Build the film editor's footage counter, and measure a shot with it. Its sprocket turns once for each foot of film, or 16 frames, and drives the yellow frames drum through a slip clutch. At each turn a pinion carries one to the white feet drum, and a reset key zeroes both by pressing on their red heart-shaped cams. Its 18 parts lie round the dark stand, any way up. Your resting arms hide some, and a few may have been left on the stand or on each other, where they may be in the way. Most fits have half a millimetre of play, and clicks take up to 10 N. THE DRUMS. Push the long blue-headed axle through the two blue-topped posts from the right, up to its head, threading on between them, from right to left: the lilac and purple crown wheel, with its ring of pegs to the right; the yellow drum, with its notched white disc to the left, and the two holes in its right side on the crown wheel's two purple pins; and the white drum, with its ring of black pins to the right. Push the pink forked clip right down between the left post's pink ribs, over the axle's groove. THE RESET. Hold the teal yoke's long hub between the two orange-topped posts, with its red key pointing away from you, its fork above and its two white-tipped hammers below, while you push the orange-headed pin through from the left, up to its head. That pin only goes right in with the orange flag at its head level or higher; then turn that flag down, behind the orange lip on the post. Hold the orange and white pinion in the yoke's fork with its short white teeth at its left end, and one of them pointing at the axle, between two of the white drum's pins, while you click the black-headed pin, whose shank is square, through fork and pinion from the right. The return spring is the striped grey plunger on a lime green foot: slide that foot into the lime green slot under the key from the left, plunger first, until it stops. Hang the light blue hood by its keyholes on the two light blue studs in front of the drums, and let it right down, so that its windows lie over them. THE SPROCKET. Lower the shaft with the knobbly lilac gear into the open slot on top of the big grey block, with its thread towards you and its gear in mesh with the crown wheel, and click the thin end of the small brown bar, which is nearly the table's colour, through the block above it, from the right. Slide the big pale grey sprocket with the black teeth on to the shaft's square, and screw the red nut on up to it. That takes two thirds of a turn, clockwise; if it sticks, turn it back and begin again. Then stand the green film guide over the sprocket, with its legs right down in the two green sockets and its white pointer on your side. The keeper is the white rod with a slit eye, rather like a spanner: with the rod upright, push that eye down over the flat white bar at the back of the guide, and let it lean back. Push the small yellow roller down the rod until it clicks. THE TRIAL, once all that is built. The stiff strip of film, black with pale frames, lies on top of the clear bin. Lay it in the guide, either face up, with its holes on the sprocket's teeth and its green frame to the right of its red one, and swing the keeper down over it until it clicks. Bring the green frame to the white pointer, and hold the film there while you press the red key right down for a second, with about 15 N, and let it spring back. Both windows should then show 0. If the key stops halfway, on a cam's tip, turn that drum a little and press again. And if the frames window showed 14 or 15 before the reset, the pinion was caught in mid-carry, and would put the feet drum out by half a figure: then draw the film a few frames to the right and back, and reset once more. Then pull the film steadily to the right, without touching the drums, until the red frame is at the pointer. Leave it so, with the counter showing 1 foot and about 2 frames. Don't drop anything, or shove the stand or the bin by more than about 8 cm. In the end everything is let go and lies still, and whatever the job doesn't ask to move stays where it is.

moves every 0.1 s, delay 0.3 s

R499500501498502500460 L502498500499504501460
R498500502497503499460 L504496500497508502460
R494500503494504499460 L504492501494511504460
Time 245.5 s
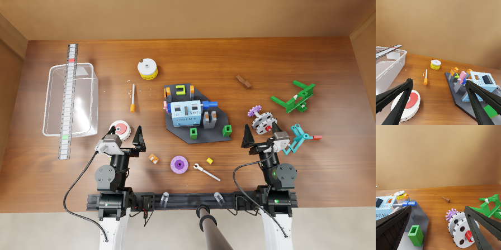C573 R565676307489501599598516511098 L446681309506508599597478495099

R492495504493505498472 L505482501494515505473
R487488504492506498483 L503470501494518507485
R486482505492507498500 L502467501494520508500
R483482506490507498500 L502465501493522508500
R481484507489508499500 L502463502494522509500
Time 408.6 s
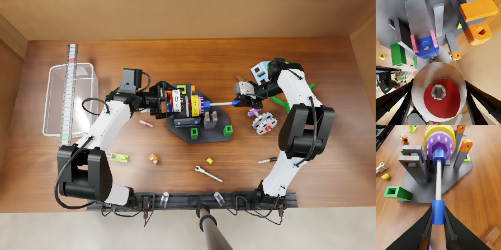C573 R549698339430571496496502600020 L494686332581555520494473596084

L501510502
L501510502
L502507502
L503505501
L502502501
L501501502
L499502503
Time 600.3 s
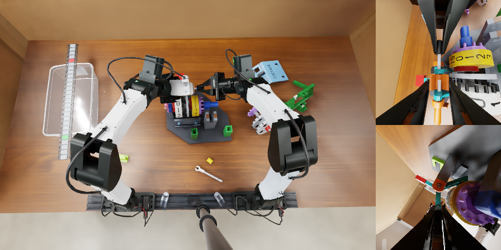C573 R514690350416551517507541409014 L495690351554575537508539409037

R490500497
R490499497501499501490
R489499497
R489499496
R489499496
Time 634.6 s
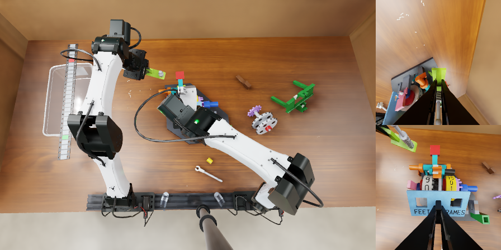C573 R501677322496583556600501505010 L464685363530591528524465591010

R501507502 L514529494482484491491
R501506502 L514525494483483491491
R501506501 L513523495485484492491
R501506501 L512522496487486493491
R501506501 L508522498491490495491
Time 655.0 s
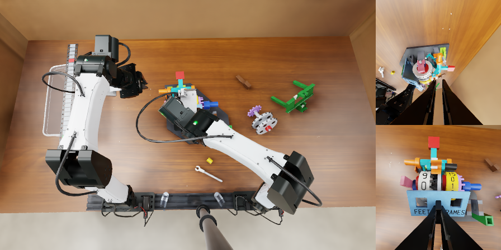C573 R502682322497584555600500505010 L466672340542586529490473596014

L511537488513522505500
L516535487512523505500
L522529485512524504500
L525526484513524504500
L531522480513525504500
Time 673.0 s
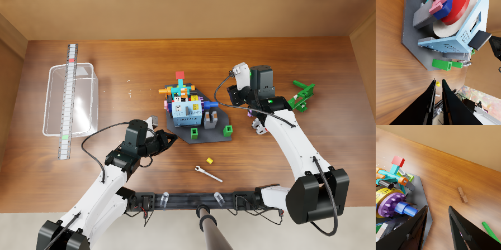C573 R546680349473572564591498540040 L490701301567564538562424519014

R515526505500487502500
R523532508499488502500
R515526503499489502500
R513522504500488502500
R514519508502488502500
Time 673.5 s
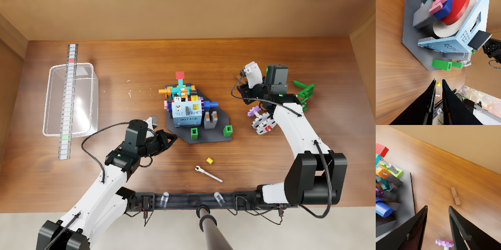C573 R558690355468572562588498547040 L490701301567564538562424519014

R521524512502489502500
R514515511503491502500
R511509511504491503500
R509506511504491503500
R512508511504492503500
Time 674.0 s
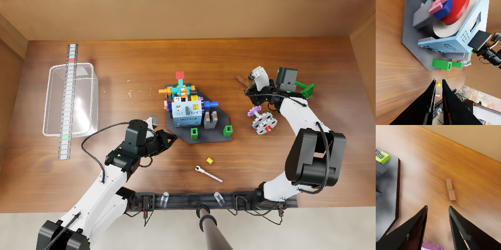C573 R568702357464574557584500554040 L490701301567564538562424519014

R510509508503493503500
R505505507503494503500
R503502507503494503500
R503500506503495503500
R504501506502496503500
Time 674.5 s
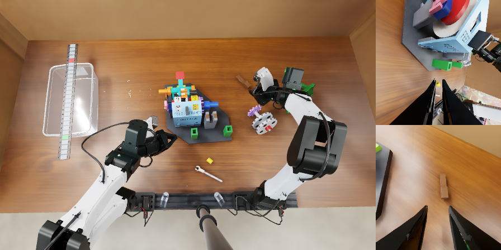C573 R573707360461573556582499558040 L490701301567564538562424519014

R504502505502497503500
R503503504501497503500
R503503504501497503500
R502501504501497503500
R500499502501497503500
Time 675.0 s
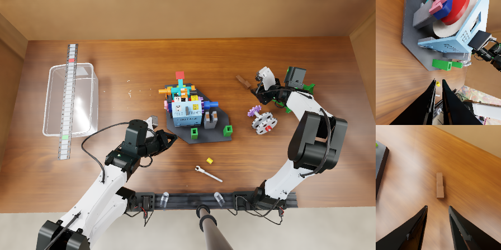C573 R575709362460572556580499559040 L490701301567564538562424519014

R499498501501497503500
R498498500501497503500
R498499500501498503500
R498499500501498503500
R498499500500498503500
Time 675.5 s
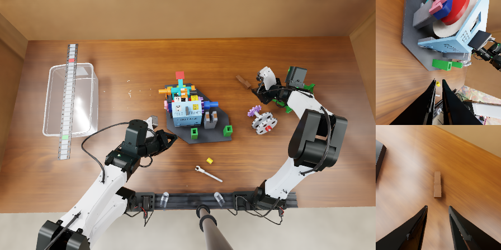C573 R576710363460572556580498560040 L490701301567564538562424519014

hold
hold
hold
hold
hold
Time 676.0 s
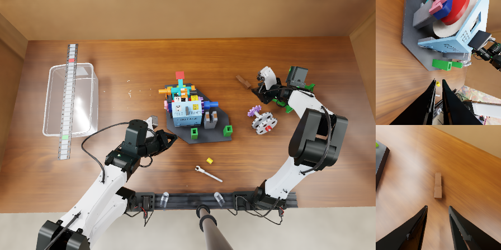C573 R576709363456571556579500562040 L490701301567564538562424519014

hold
R498502505504500502500
R496503510508500504500
R494507508508500506500
R490516499503500509500
R487523496500500509500
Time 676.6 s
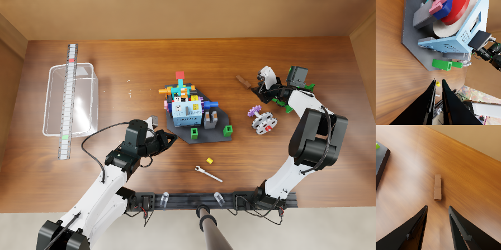C573 R576708365456568559578497562040 L490701301567564538562424519014

R485525496498500509500
R487520495497501507500
R486518495496501505500
R487516496496501504500
R485516497495500503500
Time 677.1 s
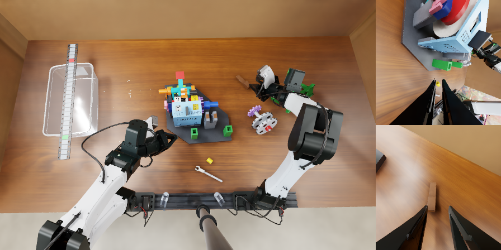C573 R575712370452558565578495562040 L490701301567564538562424519014

R485516497495500502500
R487515497496500501500
R487517499496500501500
R488518500495501500500
R489520500495501500500
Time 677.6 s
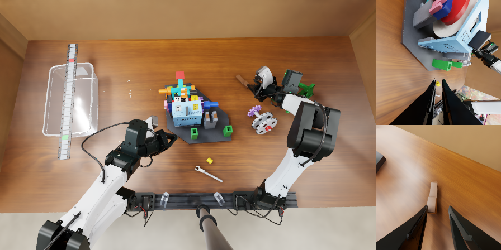C573 R573714370450557565578497562040 L490701301567564538562424519014

R493518499495502499500
R497512500497503499500
R497503502
R496502501
R495502500
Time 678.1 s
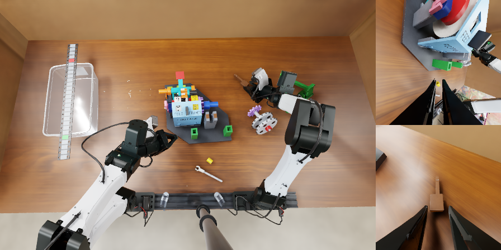C573 R570718370448558563577501563040 L490701301567564538562424519014

R495502500
R496503499
R497502498
R499502498
R499502497
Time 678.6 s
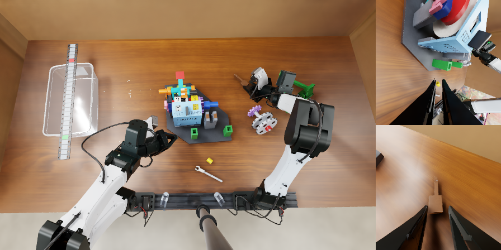C573 R570718371449558564578500562040 L490701301567564538562424519014

R499502497
R499501497
hold
hold
hold
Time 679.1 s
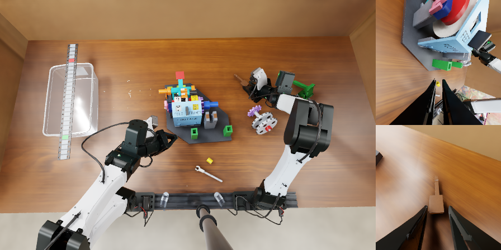C573 R569719371450559563579501562040 L490701301567564538562424519014

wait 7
R500498501500499500460
R500498501500499500460
R500498501501499499476
R500498501501499500476
R500498501500499500476
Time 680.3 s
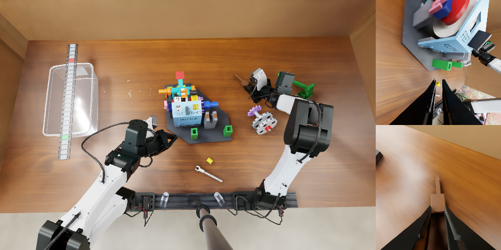C573 R569719371450559563579501562024 L490701301567564538562424519014

R500498501
R500498501
R501498502
R501498502
R501498502
R501498502
R501498502
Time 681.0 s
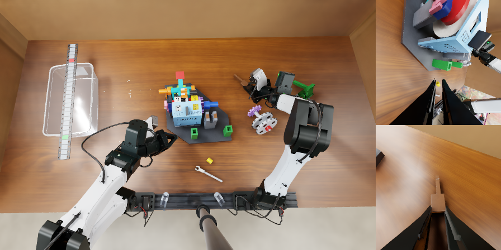C573 R569719370449560562578501562024 L490701301567564538562424519014

R501498502
R501499502
R501499502
hold
hold
hold
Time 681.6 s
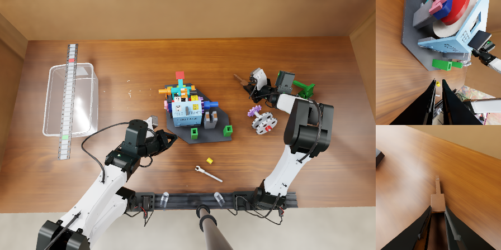C573 R569719371449559562578501562024 L490701301567564538562424519014

hold
R500501500500501500515
R500500500500501500515
R500501500500501500513
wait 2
R500502499
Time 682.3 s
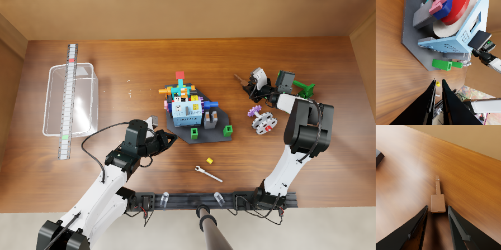C573 R569719371449559563578501562038 L490701301567564538562424519014

R500502498
R500502498
R497502499499498500500
R495503500498496500500
R494502502499495500500
R493500506500493500500
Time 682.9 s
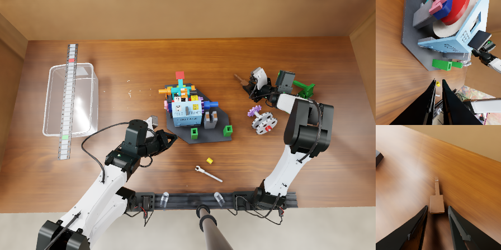C573 R569718371450559563578500562038 L490701301567564538562424519014

R492502506501493500500
R491504506501493500500
R492508503500494501500
R493508501499495501500
R495508499499496501500
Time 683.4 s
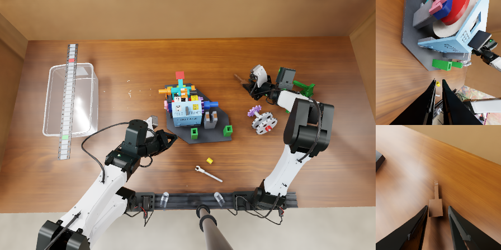C573 R569717373448559561576500565038 L490701301567564538562424519014

R495508499499496501500
R496508499499496501500
R496508499499496501500
R496506499
R497503499
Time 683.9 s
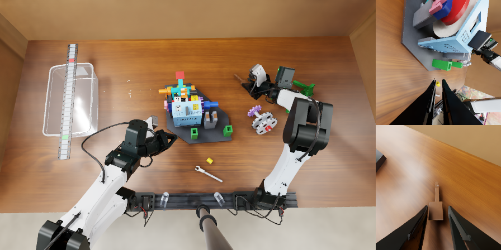C573 R568717374447559561575500566038 L490701301567564538562424519014

hold
hold
hold
hold
hold
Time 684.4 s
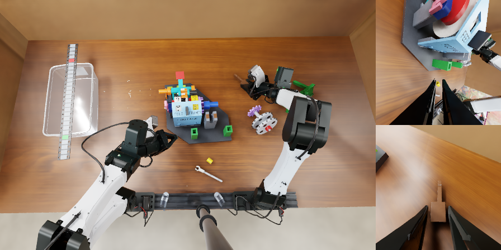C573 R567719373444559558573501568038 L490701301567564538562424519014

R500501500499501500495
R500500500499501500495
R501500500500501500495
R501500501500501499495
R502500501500501499495
R502500501500501500495
R502500501500501500495
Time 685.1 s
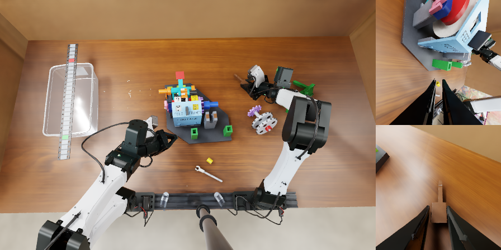C573 R566719373444559558573501569031 L490701301567564538562424519014

R502500501500501500495
R502500501500501500495
R501500501500501500495
R501500500500501500495
R501500500500501500508
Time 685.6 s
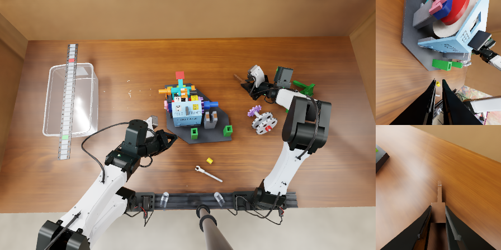C573 R566719373444559558573501569025 L490701301567564538562424519014

hold
hold
hold
hold
R499491497499499500500 L502497500505503500512
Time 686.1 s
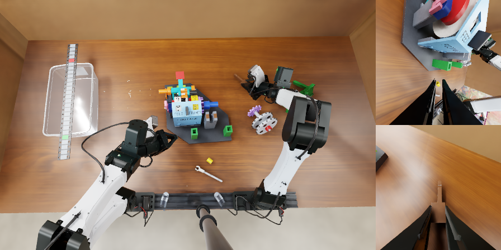C573 R567719374445559559573501568025 L490701301567564538562424519014

R499481495498499500500 L504494500510506501512
R495470489499496501500 L506492498515510501506
R492458484502493501500 L508492494518513502500
R487453479506489501500 L507496490517514502500
R483451473509486502500 L507500488515514502500
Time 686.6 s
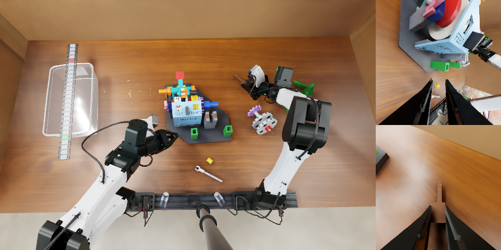C573 R566719372444561556573505568025 L490699302568561541562423513025

R481457467508484503500 L506501488514513502500
R479465462506484503500 L507501488513512502500
R479467461507483503500 L507500488513512502500
R479466461507484504500 L507500489513512502500
R478465462508483504500 L506501489513512502500
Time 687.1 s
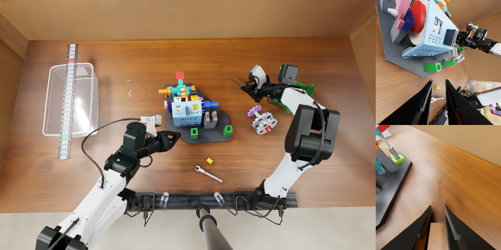C573 R561706362436560548564508576025 L493695303573552544563424485026

R477465461508483504500 L506501489514512502500
R477467461508483504500 L506501488513512502500
R476468460509483504500 L507501488513513502500
R475470459509483505500 L507501488514513502500
R476471459509483505500 L507501488513512502500
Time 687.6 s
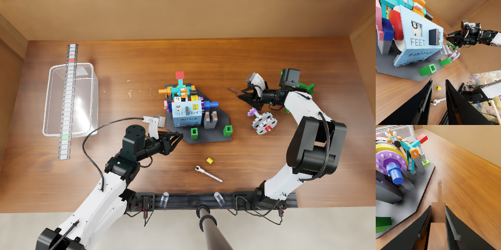C573 R555697347427558536550510586025 L495692302578544544561429464026

R476473459509483505500 L507503487513512502500
R476474459509483505500 L507502488513512502500
R477475459509483505500 L506502488513512502500
R477476459509483506500 L506503488513513502500
R477478458509483506500 L507504487513513502500
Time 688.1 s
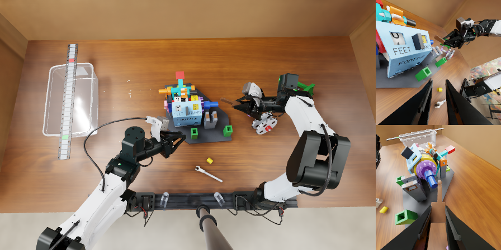C573 R548691334420554525535510593025 L498689302582537543556438446026

R478480459509484506500 L506505488512512502500
R477481459509484506500 L505505488512512502500
R477482457508484507500 L505504488513512503500
R479484460507485507500 L505505489512511503500
R480485462507486506500 L505504489513512502500
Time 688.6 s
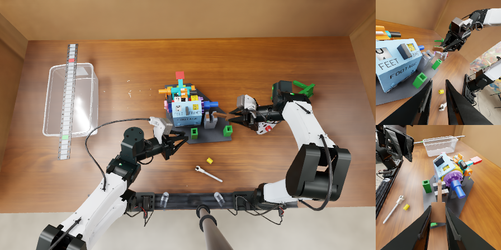C573 R540685319414550510516509598025 L500686301587530538549451428026

R482487466507487506500 L505504490513512502500
R483488468506489506500 L504504489512511502500
R486490473505491506500 L504503490513511502500
R488490476504493505500 L505502490514511502500
R490491479503494505500 L504502491512511502500
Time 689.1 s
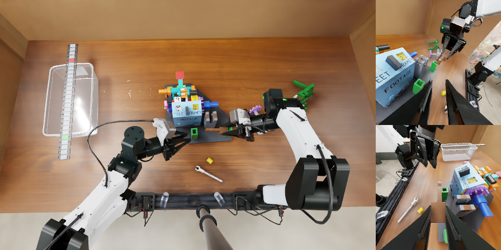C573 R532681304412547494496505600025 L503684300592525531539467414026

R493491483502496504500 L503502492509508501500
R495493488501497504500 L504499492511509501500
R496493491501498504500 L505497493513510501500
R497493491501498504500 L505497493513510501500
R497494492501499504500 L506493494514511500500
